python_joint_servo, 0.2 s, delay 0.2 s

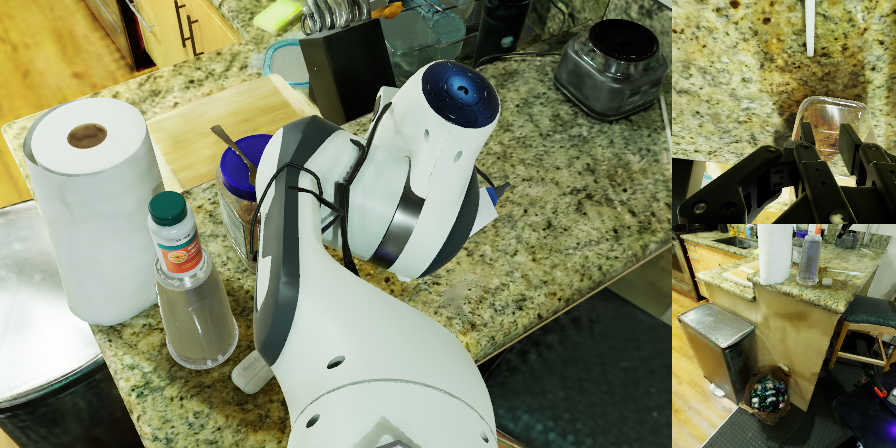R joints -3 13 -6 -98 20 128 -55, 709 -62 176, 37 21 -91, -57 82 -5, 24. Camera 173 2 839, 62 -5 -78, -5 -100 2
arm.servo_j([-0.057, 0.231, -0.113, -1.703, 0.356, 2.240, -0.964])
arm.gripper.move(0.024)

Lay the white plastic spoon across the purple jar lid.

arm.servo_j([-0.154, 0.140, -0.110, -1.929, 0.525, 2.309, -1.250])
